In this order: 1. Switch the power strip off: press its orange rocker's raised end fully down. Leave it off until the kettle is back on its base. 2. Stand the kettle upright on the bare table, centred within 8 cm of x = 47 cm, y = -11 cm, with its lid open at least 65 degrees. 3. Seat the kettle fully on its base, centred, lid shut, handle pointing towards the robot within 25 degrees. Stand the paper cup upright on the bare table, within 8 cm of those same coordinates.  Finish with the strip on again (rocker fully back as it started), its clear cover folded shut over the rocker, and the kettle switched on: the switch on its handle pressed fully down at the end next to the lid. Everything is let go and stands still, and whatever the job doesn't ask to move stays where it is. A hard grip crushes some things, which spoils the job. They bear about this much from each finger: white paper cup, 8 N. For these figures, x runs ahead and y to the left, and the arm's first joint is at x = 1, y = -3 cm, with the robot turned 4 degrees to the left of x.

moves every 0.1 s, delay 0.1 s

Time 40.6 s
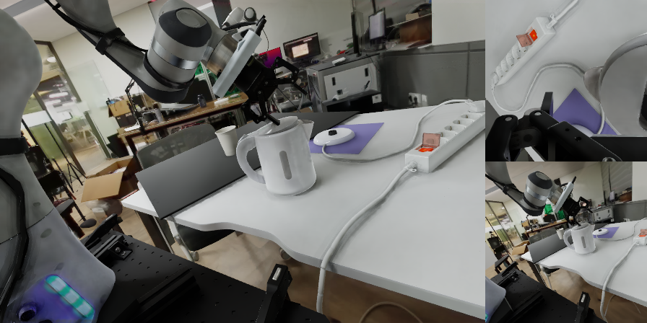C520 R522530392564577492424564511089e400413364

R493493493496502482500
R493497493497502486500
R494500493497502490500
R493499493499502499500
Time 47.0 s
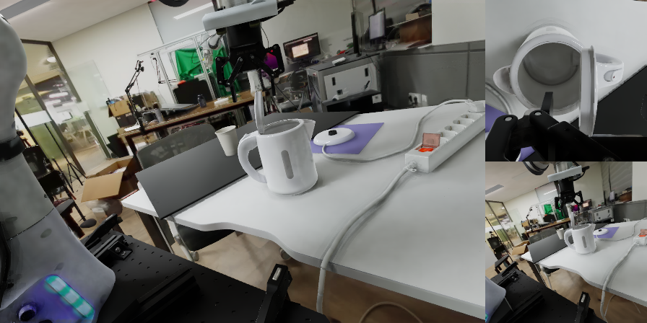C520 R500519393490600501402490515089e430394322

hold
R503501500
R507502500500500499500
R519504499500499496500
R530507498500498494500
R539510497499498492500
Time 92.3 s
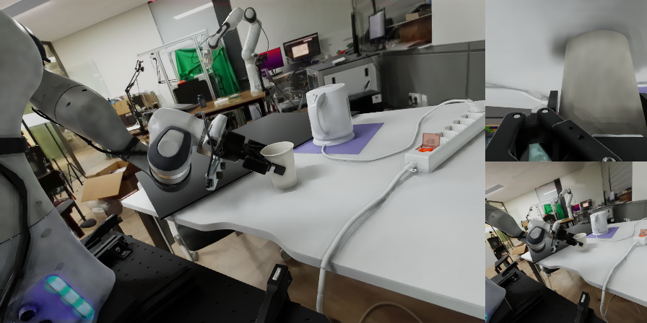C520 R510563395581559493509500600080e375462383

R498498499
R497499500
R496499501
R497500501
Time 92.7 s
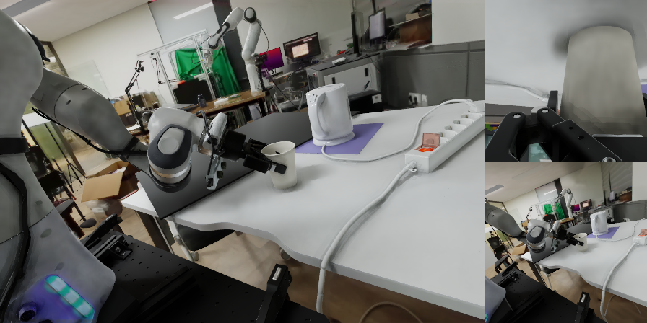C520 R510563395581558493508500600080e375462383

R498500501
hold
hold
hold
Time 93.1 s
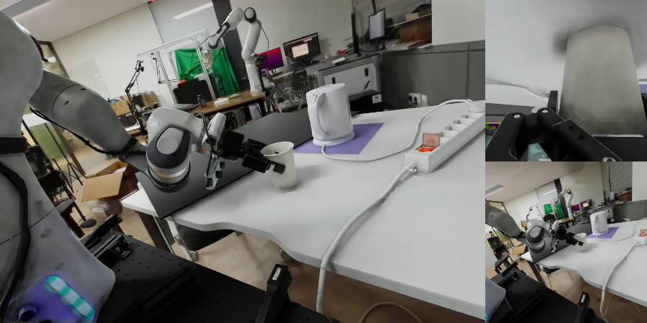C520 R509562395581558493508500600080e374462382

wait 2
R499501499500500501509
R498501499500500501509
R497501499500500501505
R496501500
R486502501
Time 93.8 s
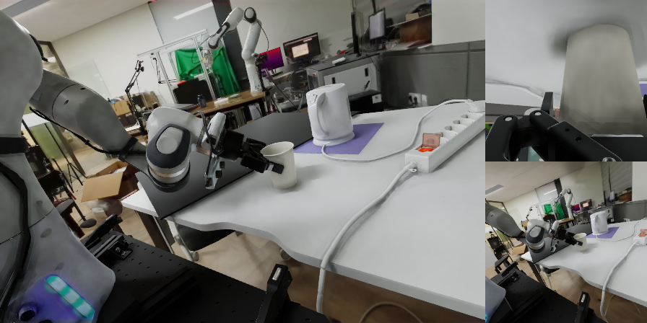C520 R509562395581558493508500600089e373461381

R477502502
R466499502500500501500
R460494503
R465480501501500504500
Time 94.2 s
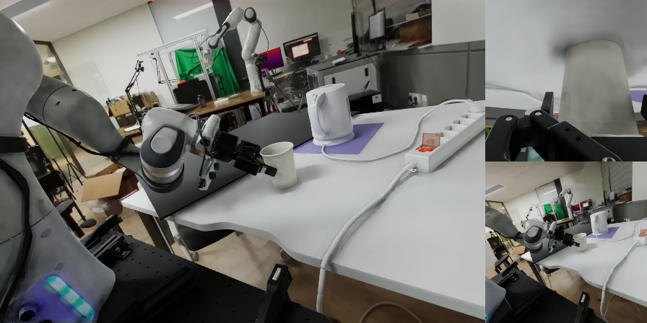C520 R501563396579561493508501600088e368460377

R472468500502500507500e481458472
R486453497503501513500
R493443495502501520500
R505448491502498525500
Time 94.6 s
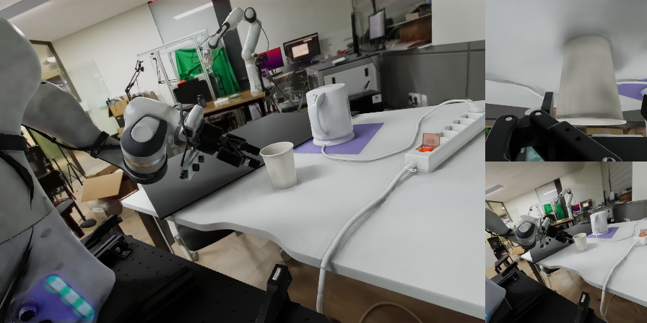C520 R496554397577563494507501600088e362452370

R511458487501494529500e583376476
R519477483501491529500
R526490483501488528500
R524496491503489522500
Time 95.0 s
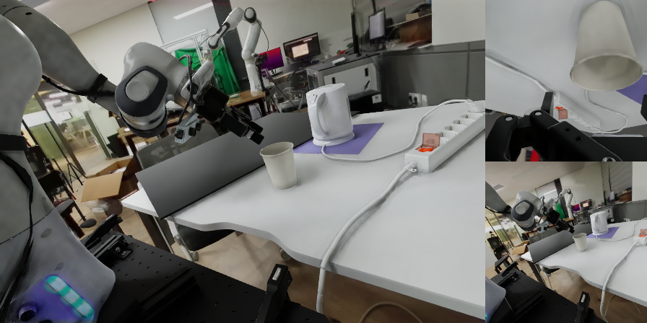C520 R502541390562578493504506600088e378426366

R530494495504487519500
R534492498505486517500
R533490501505487514500
R538490500504487514500
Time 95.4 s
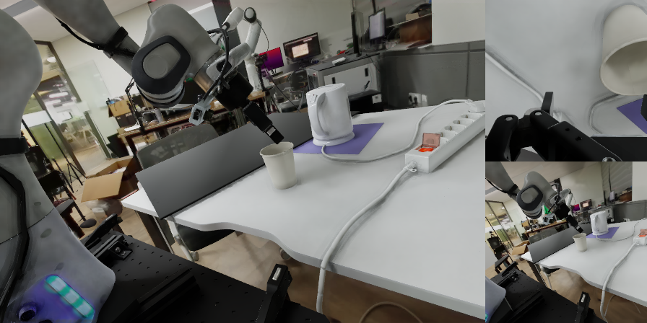C520 R511542382543590497492507599088e407408358

R541490500504487514500
R538491502503488512500
R544492500504488510500
R547493499504488508500
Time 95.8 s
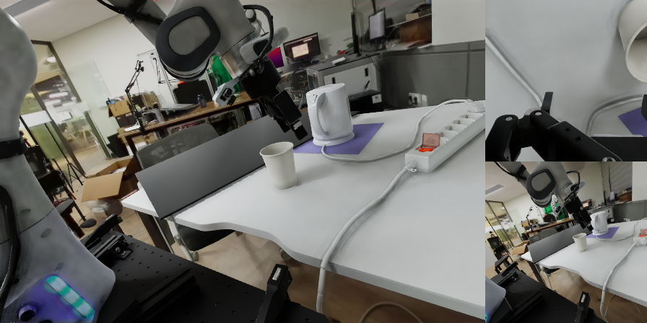C520 R520541378529596502481503598088e423403351

R545495499503489507500
R549498498503490505500
R550502499504490503500
R550505500504491502500
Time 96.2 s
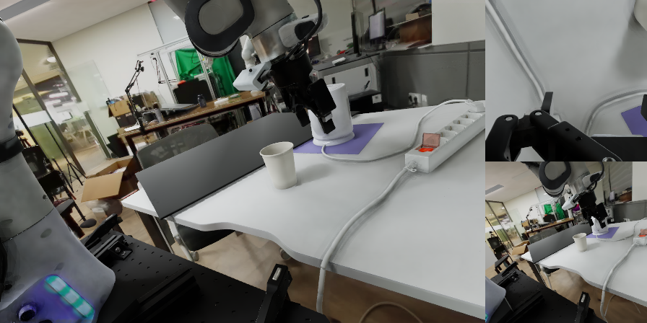C520 R532540375521597508471498596088e434403348

R552511499504492500500
R555516498503493499500
R556520499504493498500
R543520501502495498500e535525515
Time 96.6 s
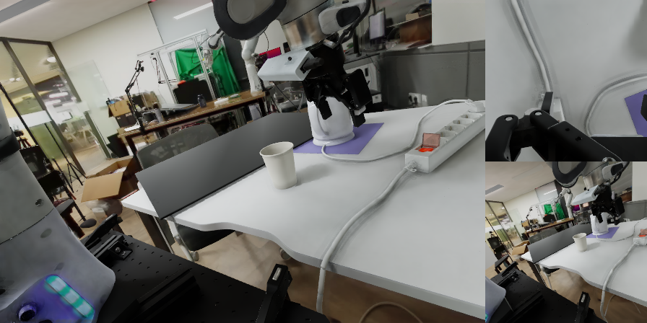C520 R545541372520597515464493593088e442406347

R543522501502495498500
R545523501503494498500
R551523501505494498500
R542521501504495498500
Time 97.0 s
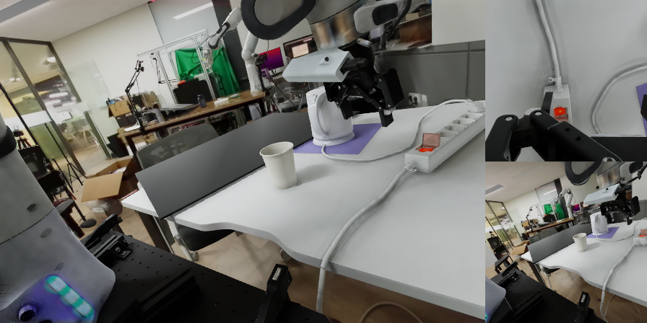C520 R555543370521596518459491591088e451411348

R544523500504495498500
R545525501504495498500
R550527501505494498500
R540525501504496499500
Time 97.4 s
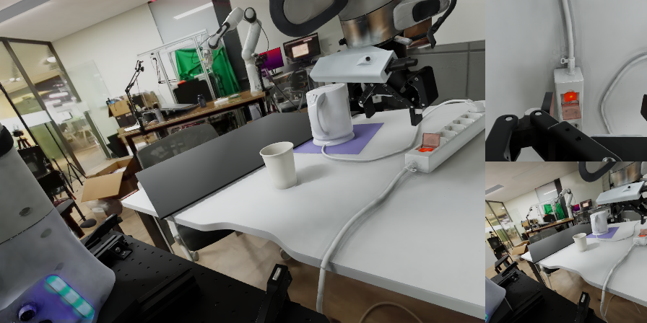C520 R565545369522595522455489589088e458415348

R543527500505496499500
R545528501505495498500
R548528502506494498500
R540527502505495498500
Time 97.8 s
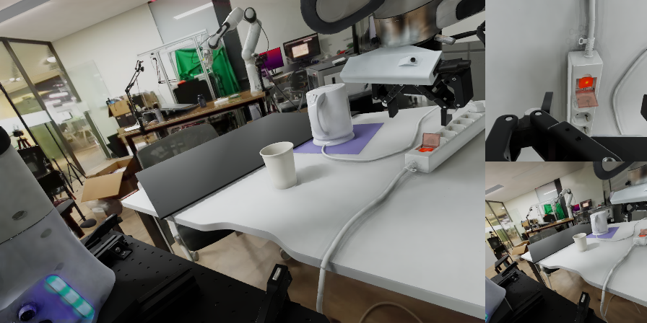C520 R577548366522594527450487586088e466422347

R536529502505496499500
R531530504505497499500
R528530506504497499500
R525529506504497499500
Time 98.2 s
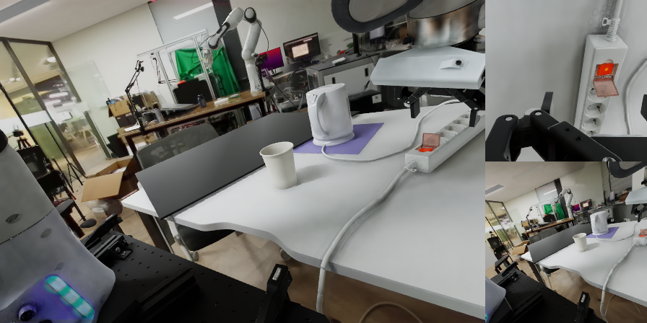C520 R586551364522593531447485584088e473428345

R522528506504498499500
R518526506504498500500
R513526506503499500500
R509527507503499500500
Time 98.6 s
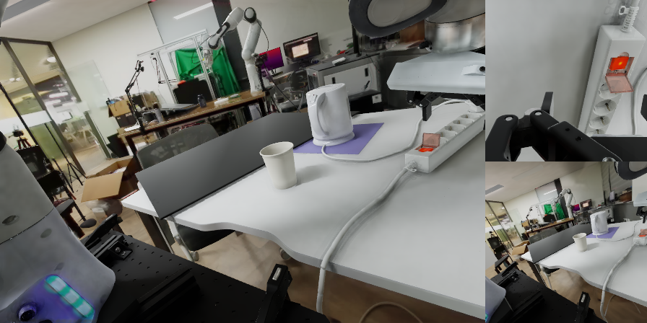C520 R590553364522592532446484582088e476432345

R506528508
R504529508
R504527507
R504523506
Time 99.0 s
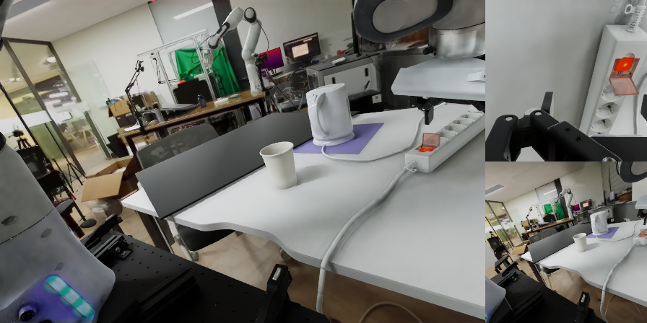C520 R591556364522592533445484582088e477434345

R505521505
R505519505
R504518505
R503519505
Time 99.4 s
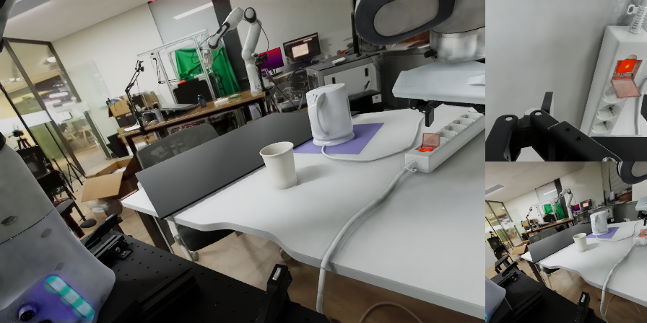C520 R591557365522592533445484582088e478435345

R503517504
R503513502
R503506501
R502500501
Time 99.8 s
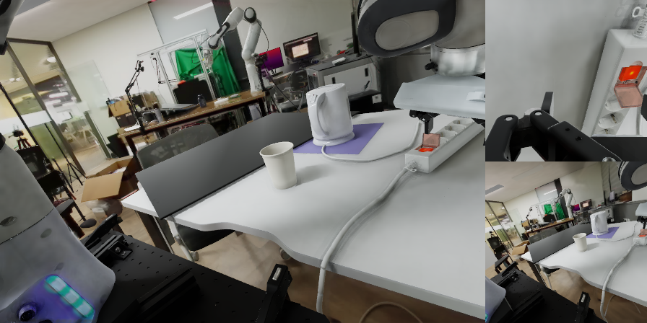C520 R591562366521591535445482582088e480438345

R501497500
R500496500
R499497499
R498498499
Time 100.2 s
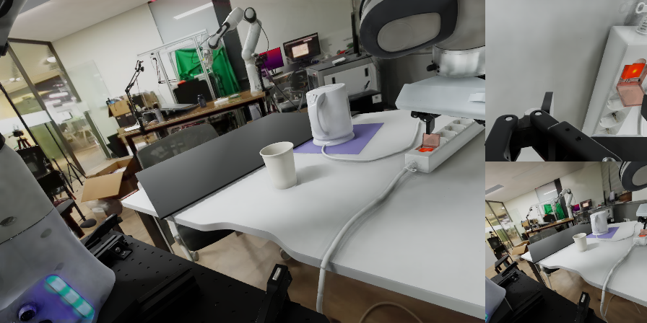C520 R592562366522591535445482581088e480439345

R498498499
R498498499
R498498499
R497498499
R497498499
R497501499
R497503499
R497510500
R497516500
R498520501
R500523500
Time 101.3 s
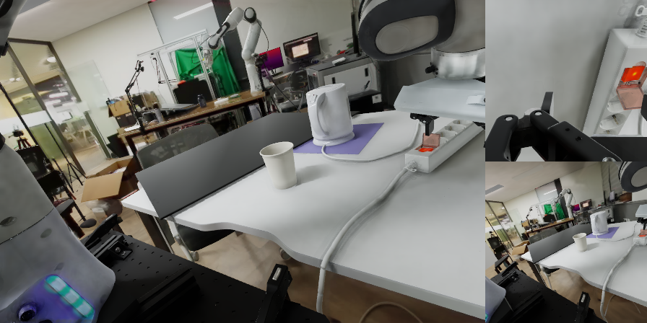C520 R591563366522591535445482582088e480439345

R502520499
R503517499
R505515500
R506514501
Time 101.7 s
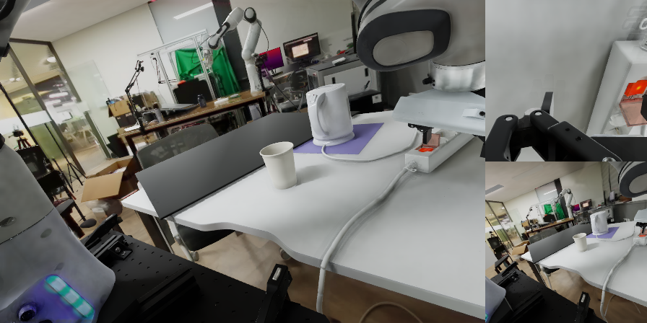C520 R590567366521591535446482582088e481441345

R506514502
R507515502
R507515502
R508515501
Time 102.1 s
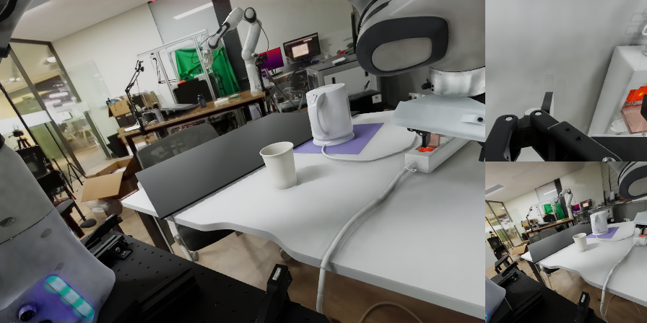C520 R590569366521591535446482582088e481441345

R508514501
R508512501
R508511501
R508510502
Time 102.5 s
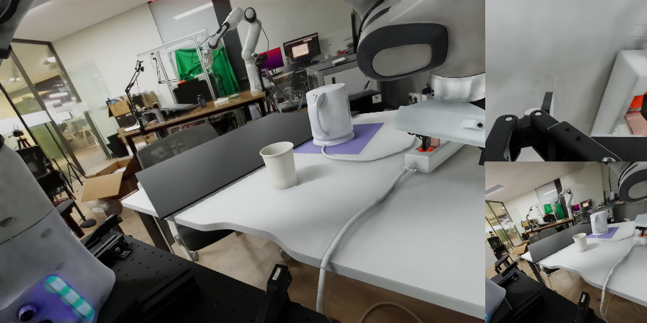C520 R590571366521591535446482582088e482443345

R507510501
R507509501
R507509501
R507509501
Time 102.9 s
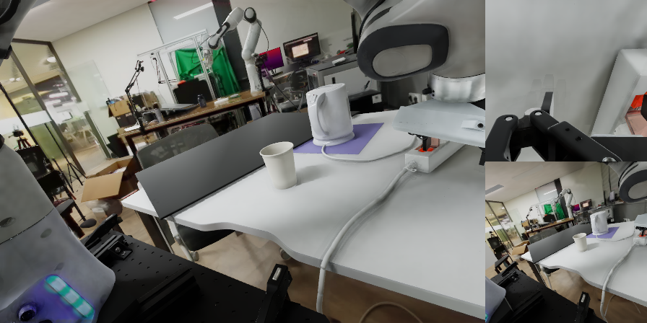C520 R590571366521591535446482582088e482443345

R506509501
R504507500
R502506500
R499506501
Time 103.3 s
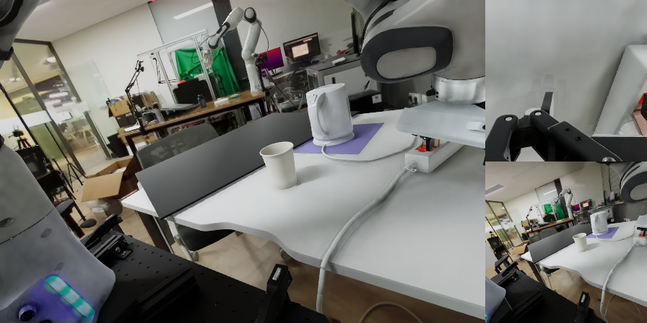C520 R592572366522591535445482582088e483445345

R497506501
R497505501
R496505501
R496505501
R496505500
R496505500
R496505500
R496505500
R496503500498501500500
R496501500497502499500
R496494498494503497500
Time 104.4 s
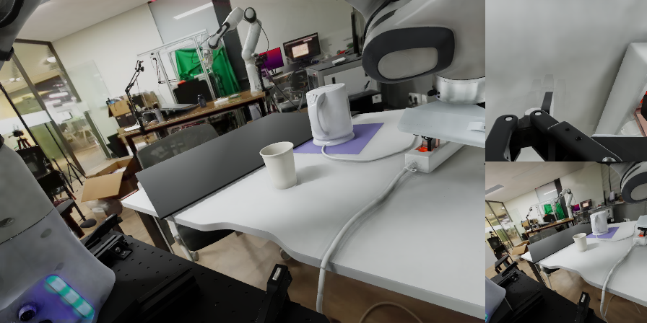C520 R593572366523591535445482582088e483445345

R494487497490505496500
R491480497488506496500
R489473496487507496500
R487464496489506497500
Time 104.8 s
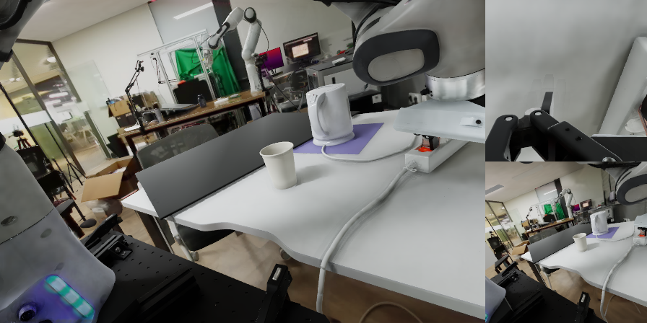C520 R594570366530592526448493585088e480444349

R486455496492505498500
R490452497496503500500
R492453497498503501500
R499462501499503502500
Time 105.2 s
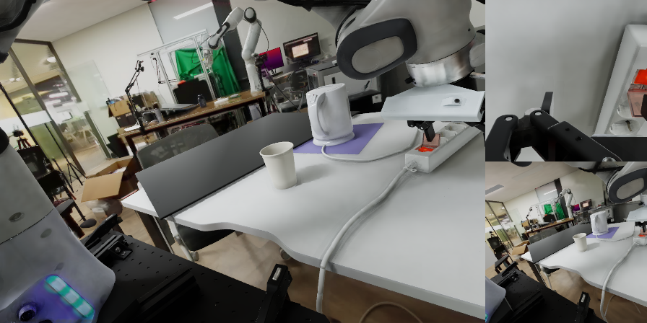C520 R595562367534592519449501586088e476442354

R504472506500502503500
R508481510500502504500
R513486513500502504500
R514493511500502503500
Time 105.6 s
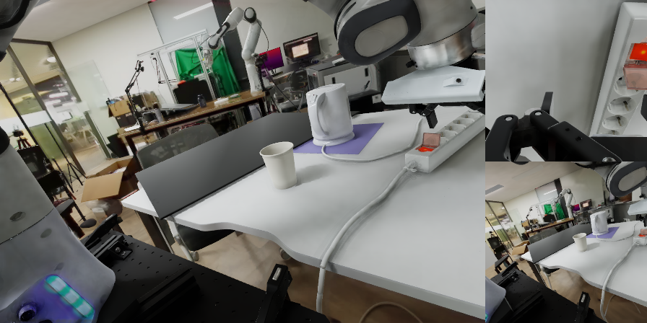C520 R598558370534592519450500586088e476441354

R514500508499502503500
R509506503499502502500
R505510499499501502500
R501508496
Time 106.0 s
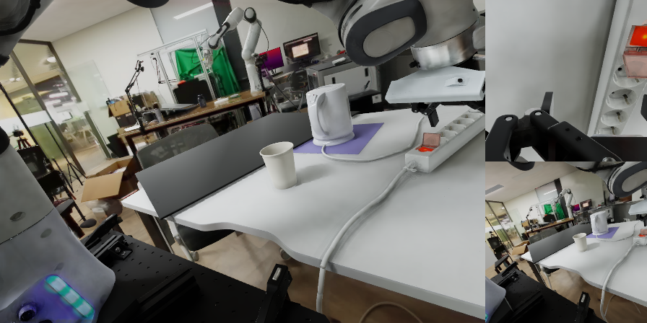C520 R600562372533592519450501586088e477445355

R499504495
R496498495
R494492495
R491489494
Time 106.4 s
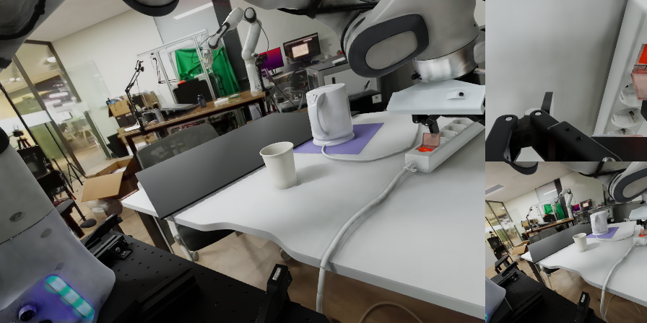C520 R599566371532593518450501586088e478448355

R488488492
R484487491
R481486491
R479483492
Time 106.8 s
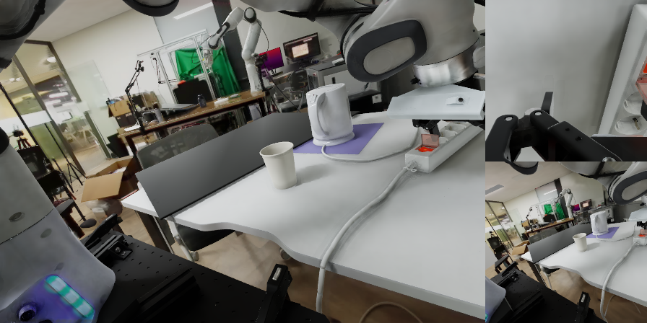C520 R598568369533593517450502587088e478448355

R478482492
R477481493
R476482492
R478484493
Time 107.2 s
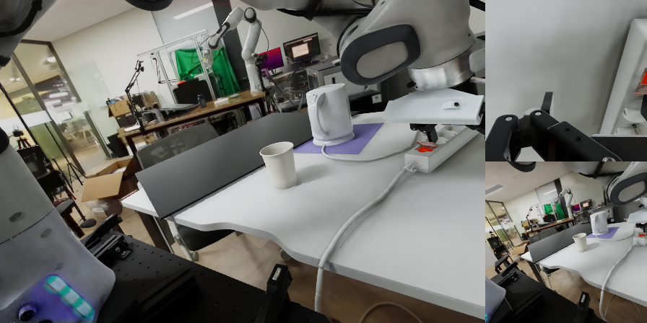C520 R596568367533593517450502587088e478446355

R480485494
R484486496
R487487498
R488489498
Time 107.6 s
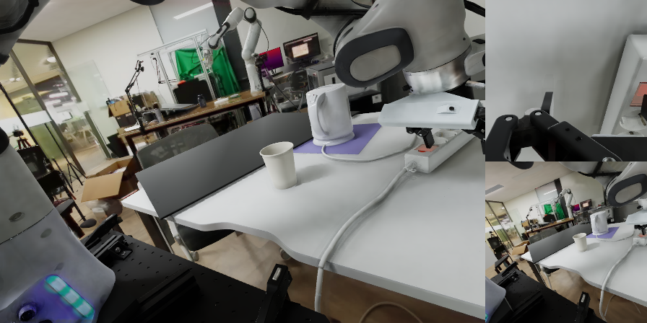C520 R593568366533593517450502587088e477444355

R489492498
R489494499
R489496499
R490498499
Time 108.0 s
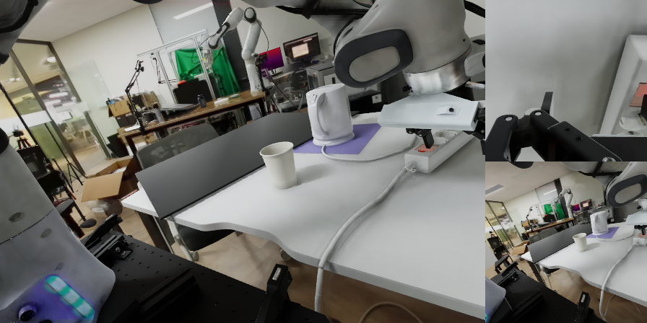C520 R593568366533593518451501587088e477444354

R490501499
R490502499
R490504499
R490504499
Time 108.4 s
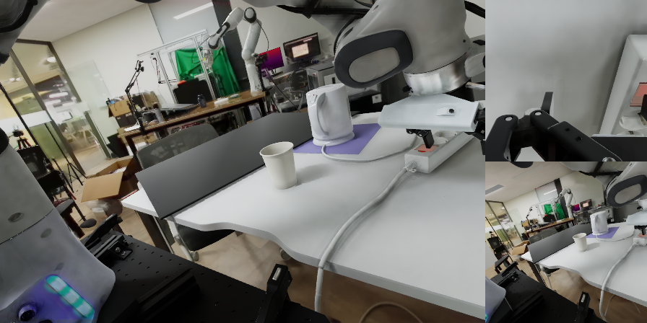C520 R593569366534592518451501587088e477443354

R490505499
R490505499
R490505499
R490505499
R490505499
R490505499
R490505499
R490505499
R490505499
R490505499
R490505499
R490505499
R490505499
R490505499
R488497499
R487489498
R482469500
R477449501
R470435514499497503500
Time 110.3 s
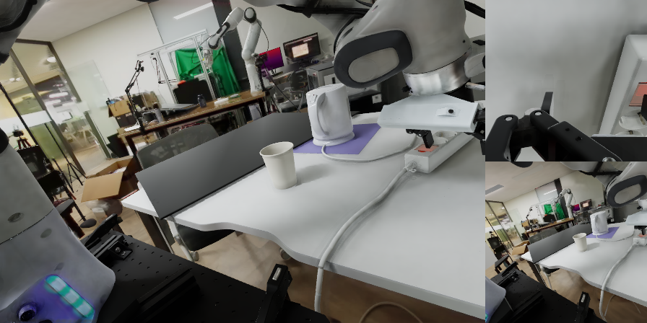C520 R593567366534592518450501587088e476441354

R463426526499495504500
R464442523500496505500
R461454524500496506500
R461465523499495507500
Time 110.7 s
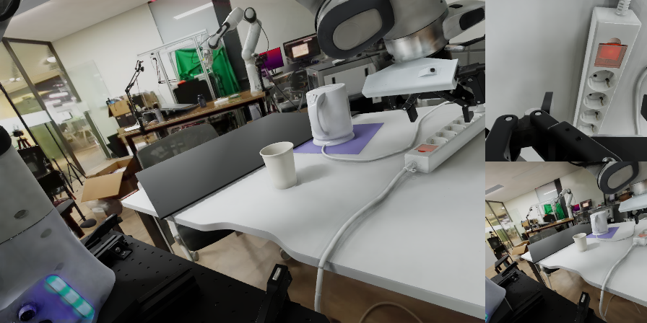C520 R588551376534592519445503583088e469432356

R462468525498495507500
R468472519498496506500
R468471522499496506500
R467469523499496506500
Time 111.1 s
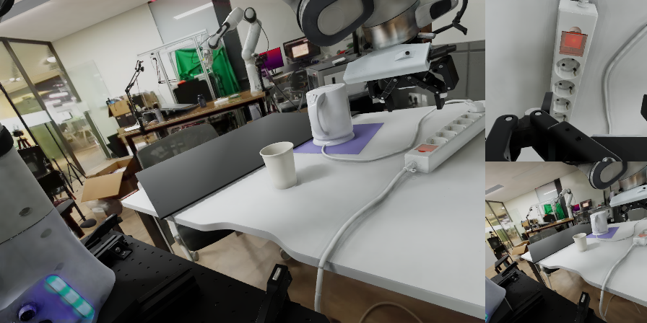C520 R583547384530593520440503580088e464428358

R466466526498495507500
R469469520499496506500
R469468521499496506500
R469468522498496506500
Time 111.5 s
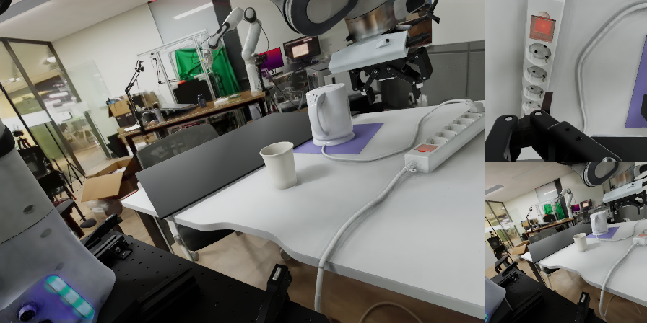C520 R578541395527594521433503574088e459425360

R467467525498495506500
R471470519498497505500
R472470521498496505500
R471470522498496506500
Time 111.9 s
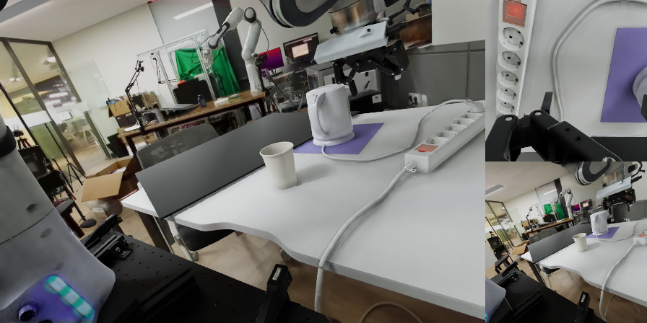C520 R572537403524595521429503570088e456423361

R471469524498496506500
R469470528498496505500
R469472528498497505500
R472477520498499505500
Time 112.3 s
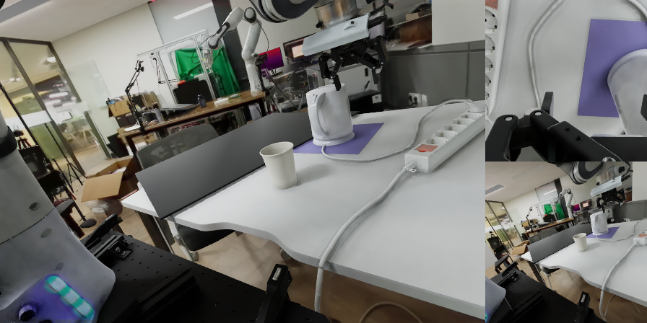C520 R566532414520596521424502565088e452422362

R474482515498500504500
R477486510497501504500
R478488507497502504500
R482488502498503503500
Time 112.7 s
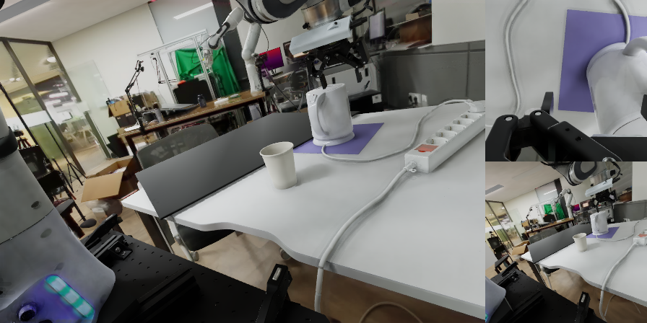C520 R560530423518596521422501562088e449421364

R484489500498503503500
R485490499498503503500
R486490498498503503500
R486491498498503502500
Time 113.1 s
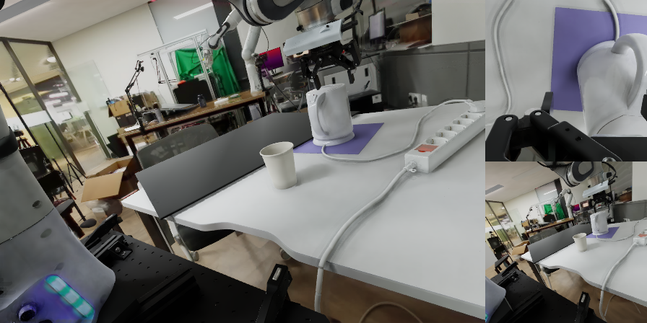C520 R558530426518596522422500562088e448421365

R487491498498503502500
R489491495498503502500
R489492495497503502500
R489492495497503502500
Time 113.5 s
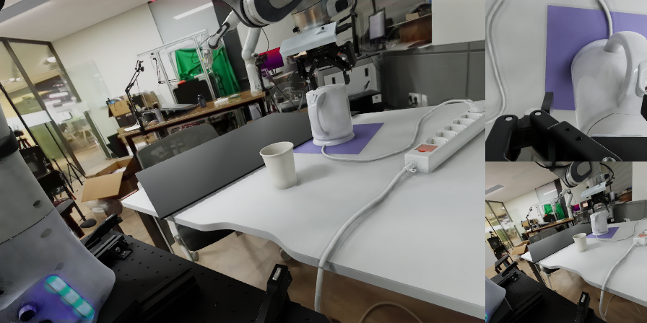C520 R556530428517596522421500562088e447421365

R490492494497503502500
R491492493498503502500
R493492491498503502500
R494492490498503502500
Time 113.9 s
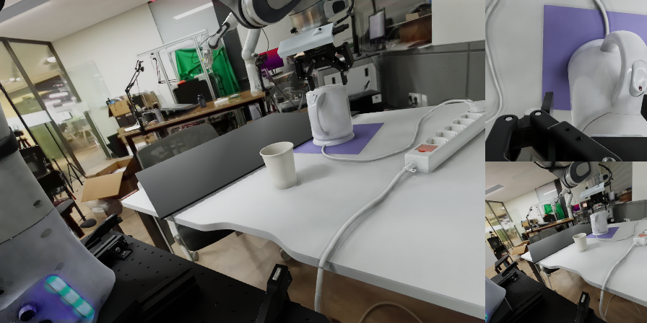C520 R555530430517596522421500562088e447421365

R494492490498503502500
R494492490498503502500
R493492491498503502500
R493492493499502502500
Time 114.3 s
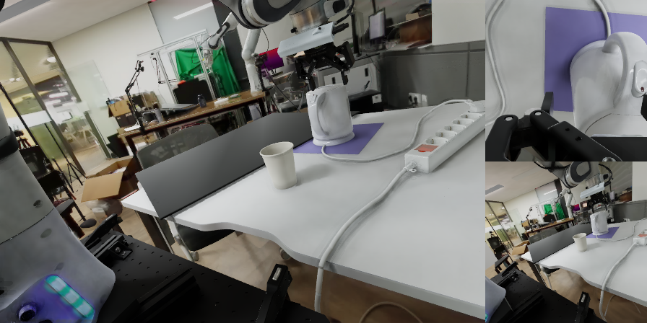C520 R555530428517596520423501563088e447421365

R492493495
R494495497
R496498498
R498500499
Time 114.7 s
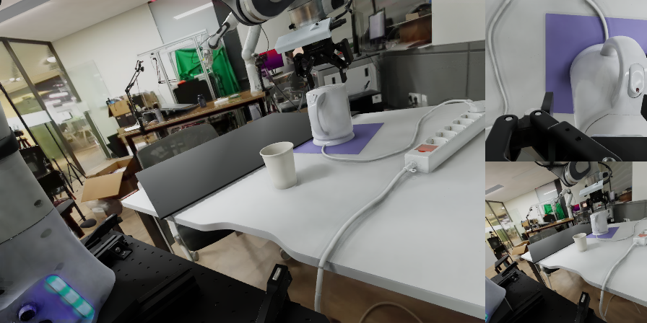C520 R553528427516597519423500564088e446420364

hold
hold
R501501501
R502500502
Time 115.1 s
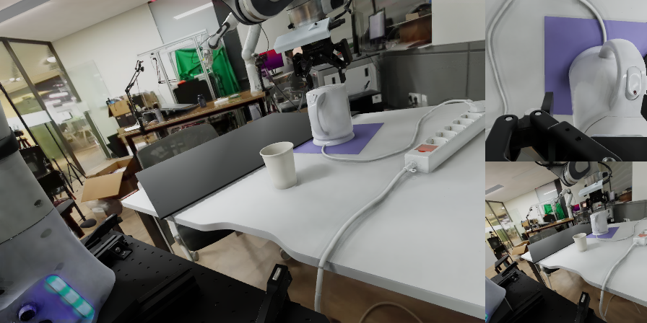C520 R553528427516597519423499564088e445419364

R502500501
R502500501
R502500501
R502500501
R502500501
R502503501
R502506501
R501511501
R501516501
R502516502
R503517502
R504515502
R505514502
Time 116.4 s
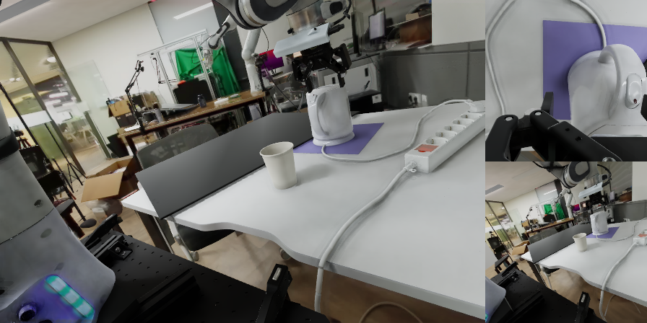C520 R552532427515597518423500564088e446420365

R505514502
R506513502
R506513503
R505511503
